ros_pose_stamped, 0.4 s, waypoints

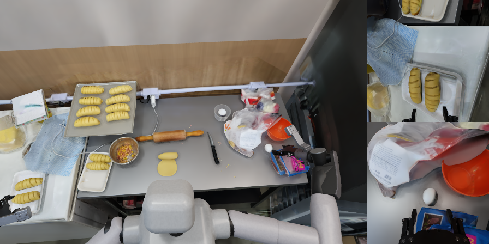R 364 -560 103, 54 19 -82, 34 -94 0, 62. L 147 726 150, 61 12 -78, -77 -16 -62, 55. Camera -97 -18 1144, 54 -3 -84, -6 -100 0
right_pose: {position: {x: 0.3643, y: -0.5600, z: 0.1034}, orientation: {x: -0.940, y: -0.162, z: -0.296, w: 0.052}}
right_gripper: {position: 0.0621}
left_pose: {position: {x: 0.1473, y: 0.7259, z: 0.1504}, orientation: {x: -0.730, y: 0.598, z: -0.211, w: 0.254}}
left_gripper: {position: 0.0551}

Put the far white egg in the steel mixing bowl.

right_pose: {position: {x: 0.3698, y: -0.5578, z: 0.0931}, orientation: {x: -0.941, y: -0.164, z: -0.292, w: 0.051}}
right_gripper: {position: 0.0631}
left_pose: {position: {x: 0.1471, y: 0.7259, z: 0.1505}, orientation: {x: -0.730, y: 0.598, z: -0.211, w: 0.255}}
left_gripper: {position: 0.0550}
